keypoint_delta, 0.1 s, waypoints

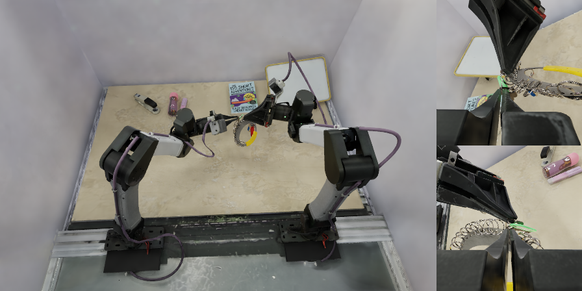R 103 672 533, -97 2 23, 22 37 90, 2. L 57 684 532, 97 -7 24, 24 57 -78, 2. Camera 879, -1 86 52, 100 1 0

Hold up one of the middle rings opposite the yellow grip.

R500500501500501504498498496 L501499504500498500503503493
